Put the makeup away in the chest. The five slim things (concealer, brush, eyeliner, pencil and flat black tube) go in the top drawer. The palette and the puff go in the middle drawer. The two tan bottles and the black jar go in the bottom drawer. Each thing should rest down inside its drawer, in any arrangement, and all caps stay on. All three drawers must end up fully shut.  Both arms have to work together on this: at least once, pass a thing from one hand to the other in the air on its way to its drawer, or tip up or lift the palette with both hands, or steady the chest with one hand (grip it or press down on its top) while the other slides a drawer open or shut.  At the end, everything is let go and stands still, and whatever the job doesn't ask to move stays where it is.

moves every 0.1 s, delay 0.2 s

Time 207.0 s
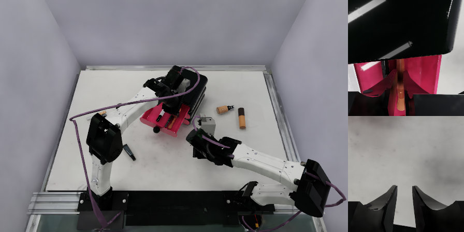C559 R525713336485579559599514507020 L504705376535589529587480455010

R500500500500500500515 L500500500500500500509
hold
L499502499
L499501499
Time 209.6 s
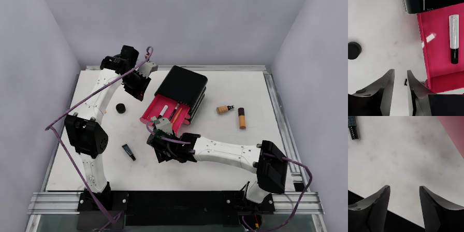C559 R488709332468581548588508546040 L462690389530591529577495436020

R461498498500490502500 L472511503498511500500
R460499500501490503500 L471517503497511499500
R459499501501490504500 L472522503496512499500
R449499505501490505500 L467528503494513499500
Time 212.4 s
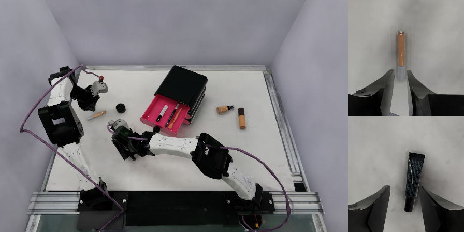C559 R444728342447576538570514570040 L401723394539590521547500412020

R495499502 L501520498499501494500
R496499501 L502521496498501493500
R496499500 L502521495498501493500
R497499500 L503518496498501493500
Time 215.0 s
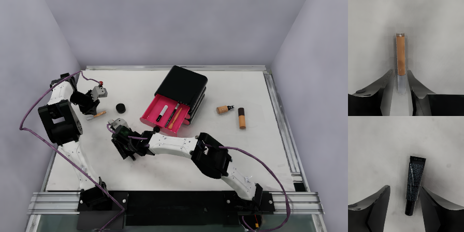C559 R443728343445575538569515570040 L400731394544588520546498411020

L501497500
L500498500
R502502500500499500500 L500498500
R504504501500497500500 L500497500
R506506502500496500500 L500497500
R508508502500496499500 L500498500
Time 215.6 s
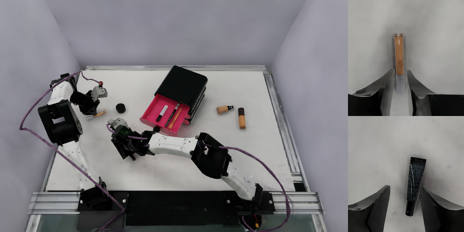C559 R442728343444574537568516572040 L400731394544588520546497411020

R510509502499496499500 L500497501
R510507502500496499500 L500498501
R510508501500496500500 L500497501
R509505501500496500500 L500497501
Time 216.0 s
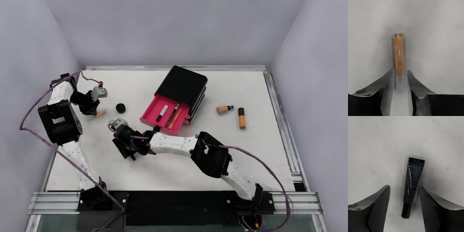C559 R444731344443574535566515574040 L400731394544588520546497411020

R506503501 L500497501
R504501501 L500498501
R503501500 L500497501
R505505499 L500498501
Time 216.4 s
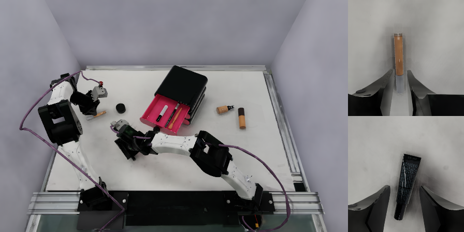C559 R445733345442574534564515575040 L400731394544588520546497411020

R505506499 L500497501
R505506499 L500497501
R505508499 L500498501
R506511499 L500497501
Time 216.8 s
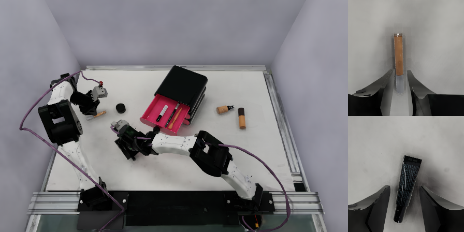C559 R445734344441574534563516576040 L400731394544588520546497411020

R506512499 L500498501
R507514499 L500497501
R507516499 L500498501
R507517499 L500498501
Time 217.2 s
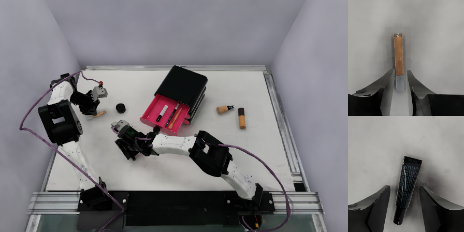C559 R444735345440573534563516576040 L400731394544588520546497411020

R508520499499500497500 L500497501
R508520499498500497500 L500497501
R508519498498500497500 L500498501
R508520498498500497500 L500498501
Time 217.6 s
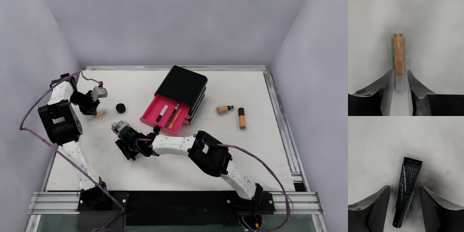C559 R444736345440572534563516576041 L400731394544588520546497411020

R510524498498500496500 L500498501
R511525497498500496500 L500497501
R512528497498500495500 L500497501
R513531496497500494500 L500497501
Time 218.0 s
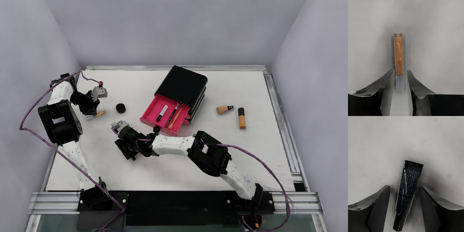C559 R443736345438570535562517577040 L400731394544588520546497411020

R515532496497501493500 L500498501
R516532495497501493500 L500498501
R517532495496501492500 L500498501
R518532494496500492500 L500498501
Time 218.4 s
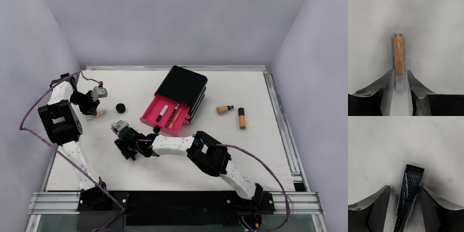C559 R442736346436568535562517577041 L400731394544588520546497411020

R518532494496500491500 L500498501
R518532494496501491500 L500498501
R519532494496501491500 L500498501
R519532494496501491500 L500498501
R519532494496500491500 L500498501
R518532494496500491500 L500498501
R519532493496501491500 L500498501
R500500500500500500500 L500498501
L500498501
L500498501
L500498501
R501501500500500500460 L500498501501500500521
R501501500500500500460 L500498501501500500521
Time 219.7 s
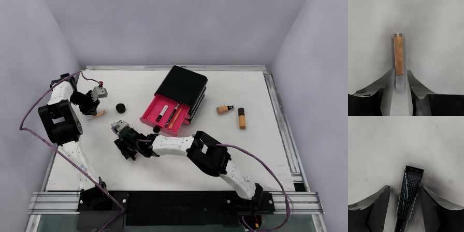C559 R441736346436568536562518577041 L400731394544588520546497411020

R501501500500500500475 L500498501501500500515
R501501500500500500478 L500498501
R501501500500500499478 L500498501
R501501500500500499478 L500498501
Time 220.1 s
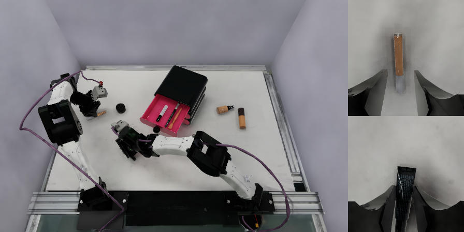C559 R441736346436568535561517577023 L400731394544587520546497411041

hold
R501487500
R500473500500501500490
R501459502499505500490
R503447504498509500490
R505439505498512500490
R509433507498517501490
R513429508498520502490
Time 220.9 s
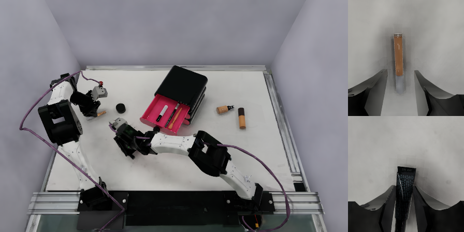C559 R440728347439570537565518574023 L400731394544587520546497411041

R516432507498521502490
R519433507498522502490
R523435506498523502490
R524442504498521502490
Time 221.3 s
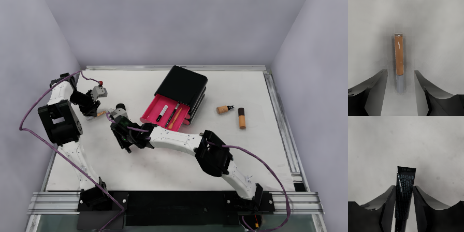C559 R442713351445570546576520561023 L400730394544587521546498411041

R527442505498522502490
R530440506499524503490
R527447506499521503490
R533449508499524503490
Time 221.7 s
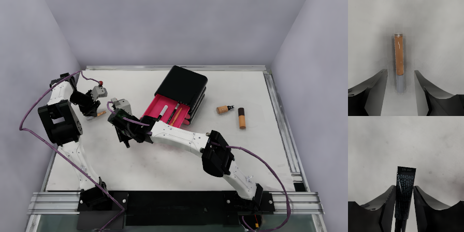C559 R445701353452570554586523546023 L400730394544587521546498411041

R538451510499526502490
R545452515499529502490
R548456518500531502490
R554470522499532499490
